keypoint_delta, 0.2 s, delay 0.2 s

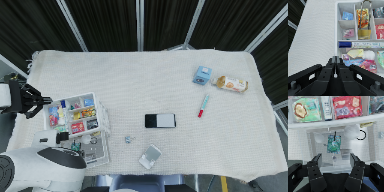R -275 653 9, -2 99 12, 99 1 12, 58. L -378 588 207, 42 85 32, 22 24 -94, 1. Camera 851, 1 93 36, 100 -1 0

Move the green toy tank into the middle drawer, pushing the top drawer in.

R494495505503498506494500503 L499504497501499504503501495
